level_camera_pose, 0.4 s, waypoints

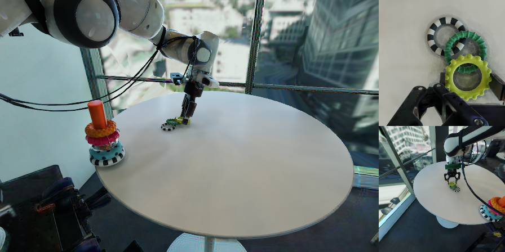R -27 400 776, -32 93 -16, -16 11 98, 66. Camera 415, 0 48 88, 100 0 0
R493600444468593484484511598066

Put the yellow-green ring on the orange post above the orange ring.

R476572426474596487474506596026
